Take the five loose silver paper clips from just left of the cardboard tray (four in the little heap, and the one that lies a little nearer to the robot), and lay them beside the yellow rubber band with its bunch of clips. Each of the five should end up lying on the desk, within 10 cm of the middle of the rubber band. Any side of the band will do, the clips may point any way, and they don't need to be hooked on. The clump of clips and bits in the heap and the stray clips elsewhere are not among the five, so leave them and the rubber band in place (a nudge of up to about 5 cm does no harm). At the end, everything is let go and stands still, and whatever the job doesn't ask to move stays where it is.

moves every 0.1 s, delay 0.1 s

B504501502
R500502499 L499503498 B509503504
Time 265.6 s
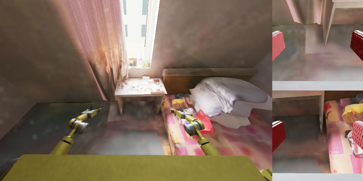C545 R603701377500565576600502497084e606647234 L396701379501565576600498500085e389647236 E500545

R499502499 L499503498 B514505505
L500502498 B517506505
B518507506
B518507506
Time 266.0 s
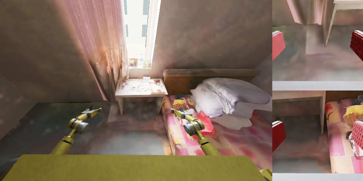C545 R605705380501565576600503497084e608651236 L398705382502565576600498500084e391651238 E500545

B518507506
B518507506
B518507506
B518506506
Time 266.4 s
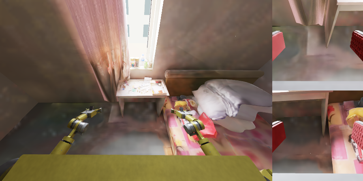C544 R602698383501565576600502497084e605644240 L395698386502565576600498499084e388644243 E500545

B518506506
B518506507
B518507507
B518507506
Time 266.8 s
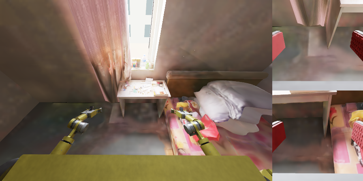C545 R602701379500565576600502498084e605647235 L395701380501565576600498500084e388647237 E500545

B518507506
B518507506
B518507506
B518507507
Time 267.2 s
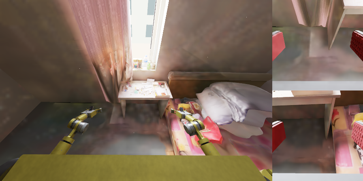C545 R603695385500565576600502498084e607641241 L396695385501565576600498500084e390641242 E500545

B518507507
B518507507
B518506506
B518506506
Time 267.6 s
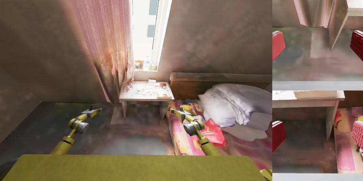C544 R609701379500565576600502498084e613647236 L403701380501565576600498500084e396647237 E500545

B518506506
B518507506
B518507507
B518507507
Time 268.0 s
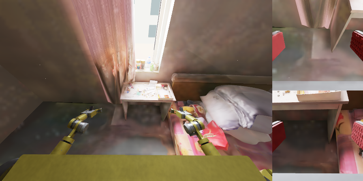C544 R604693385499565576600502499084e609639242 L397693384500565576600498501084e392639240 E500545

B518507506
B518507506
B519507506
B519507506
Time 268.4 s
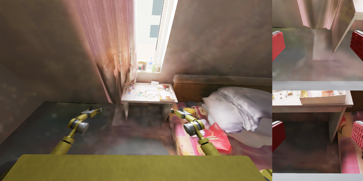C543 R603695383501565576600502496084e605641240 L397696387502565576600498499084e388641244 E500545

B519506506
B518506506
B518506507
B518507507
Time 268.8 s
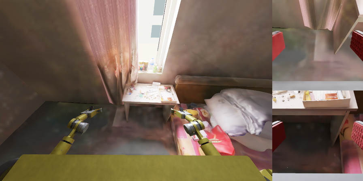C545 R603697382501565576600502497084e606644238 L397698384502565576600498500084e389644241 E500545

B518507507
B518507506
B518507506
B518507506
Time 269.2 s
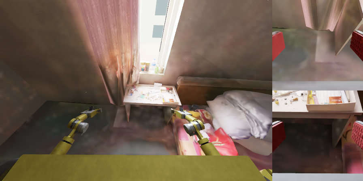C545 R605698380501565576600502497084e607644237 L399698383502565576600498499084e390644240 E500545

B518507506
B518507506
B518506506
B518506507
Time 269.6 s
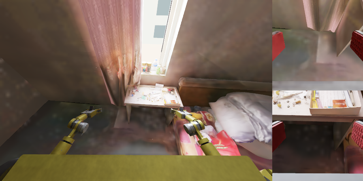C544 R605698382500565576600502498084e608644239 L398698383501565576600498500084e391644240 E500545

B518506507
B518507506
B518507506
B518507506
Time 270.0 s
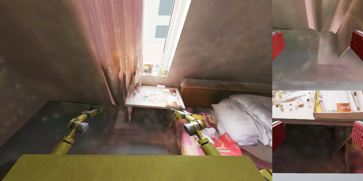C545 R605699382501565576600502497084e608645238 L398699384502565576600498500084e391645241 E500545

B518507507
B518506506
B518506506
B519506507
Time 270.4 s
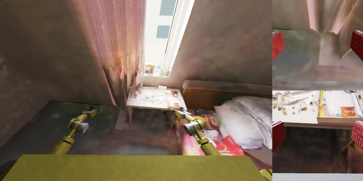C545 R605700384500565576600502498084e609646240 L399700384501565576600498500084e392646241 E500545

B519507507
B519507507
B518507506
B518507506
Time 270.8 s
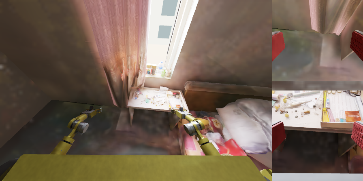C545 R603700379501565576600502497084e605646235 L396700381502565576600498499084e388646238 E500545

B518507506
B518507506
B518506506
B518506506
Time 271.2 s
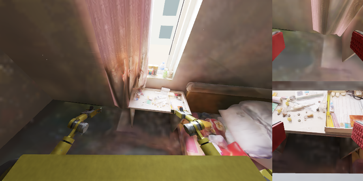C545 R604698380500565576600502497084e607645236 L397699381502565576600498500084e390645238 E500545

B518506507
B518507507
B518507506
B518507506
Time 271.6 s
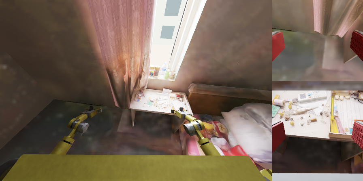C544 R601697382501565576600502497084e603643239 L395697385502565576600498499084e386643242 E500545

B518507506
B518506506
B519506507
B519506507
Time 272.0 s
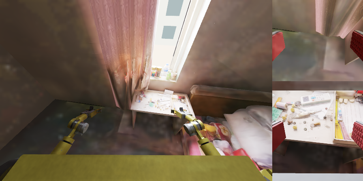C545 R605698381500565576600502498084e609645237 L398699381501565576600498500084e392645238 E500545

B519507506
B518507506
B518507506
B518507506
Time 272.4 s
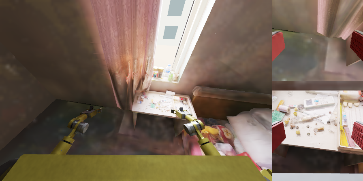C544 R601700382500565576600502497084e605646238 L395700384502565576600498500084e388646240 E500545

B518506506
B518506507
B518506507
B518507506
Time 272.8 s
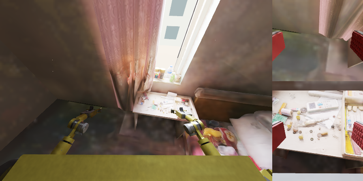C545 R610699382501565576600502497084e613645239 L404699385502565576600498499084e396645242 E500545

B518507506
B518507506
B518506506
B518506506
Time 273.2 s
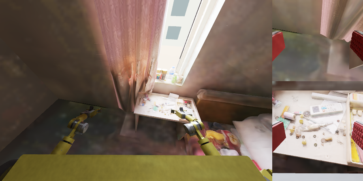C545 R605701378502565576600502496084e606647234 L398701383503565576600498498084e389647240 E500545

B519506507
B519507507
B519507506
B518507506
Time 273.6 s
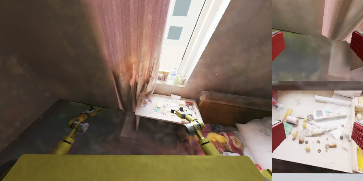C545 R602701380501565576600502497084e605647236 L396701382502565576600498499084e388647239 E500545

B518507507
B518506506
B518506506
B518506506
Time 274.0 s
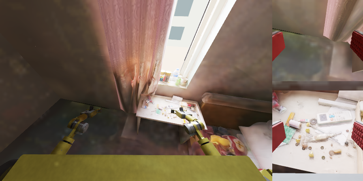C545 R605697377501565576600502497084e607643233 L398697380502565576600498499084e390643237 E500545

B518506506
B518507506
B518507507
B519507507
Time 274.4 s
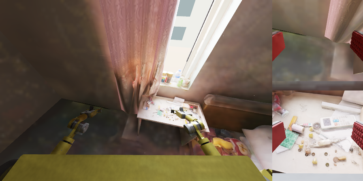C545 R606698383501565576600502497084e608644240 L399699386502565576600498499084e391644243 E500545

B519507506
B519506507
B518506506
B518506506
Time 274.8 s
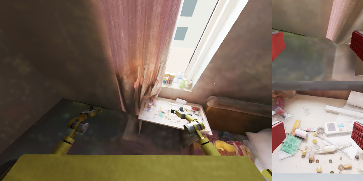C544 R607697382500565576600502498084e611643239 L401697383501565576600498500084e394643240 E500545

B518506506
B518507506
B518507507
B518507507
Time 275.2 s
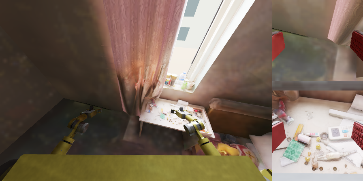C545 R606695379500565576600502499084e611641236 L399695379501565576600498501084e394641235 E500545

B518506507
B519506506
B519506506
B519507506
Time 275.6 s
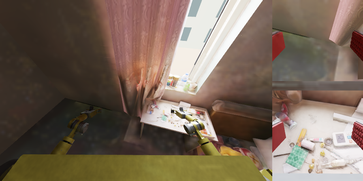C545 R602699380500565576600502497084e605645236 L396699381502565576600498500084e388645238 E500545

B518507506
B518507506
B518506506
B518506507
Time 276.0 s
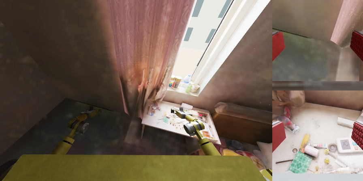C545 R601700381500565576600502497084e605646238 L395701383502565576600498500084e388646240 E500545

B518506507
B518506506
B518507506
B518507506
